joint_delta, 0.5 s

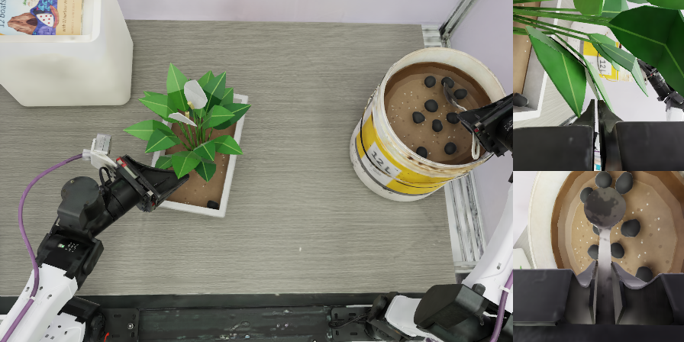R joints -33 86 91 -50 -27 25, 362 -430 286, 77 4 -64, -45 -68 -58, 15. L joints -18 53 29 10 25 -79, 267 106 226, 69 -68 -23, 11 -22 97, 0. Camera 3 0 1054, 31 -4 -95, -1 -100 4

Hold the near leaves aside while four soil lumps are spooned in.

R495503499494508490485
